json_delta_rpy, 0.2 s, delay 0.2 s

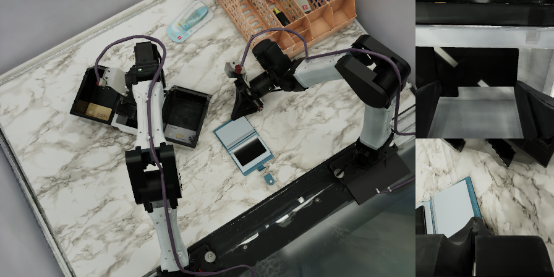R 302 -57 22, 4 93 -35, 84 -23 -50, 0. L 453 149 37, 29 29 -91, 69 -73 -1, 84. Camera 49 195 1062, 22 -14 -97, -53 -85 0

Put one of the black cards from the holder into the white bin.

{"right": {"position": {"x": 0.5, "y": -0.3, "z": 0.0}, "rotation": {"roll": 0.0, "pitch": 0.0, "yaw": -0.2}}, "left": {"grip": 0.90}}
